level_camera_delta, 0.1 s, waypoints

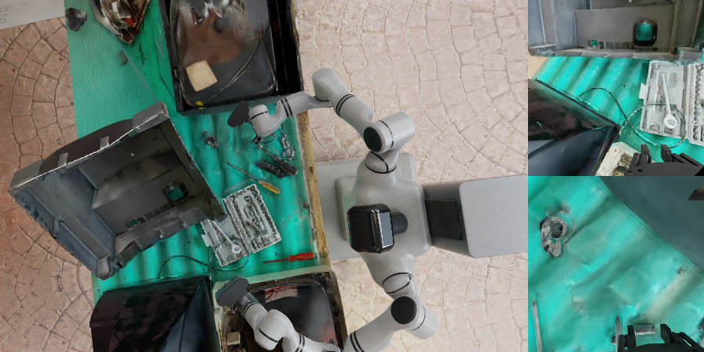R -14 1481 242, 0 100 1, 59 -1 81, 40. L -114 1291 -277, -38 91 17, 77 21 60, 21. Camera 1511, -1 100 6, 100 1 0

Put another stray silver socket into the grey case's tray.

R500511499500500500501 L500500500500499499499
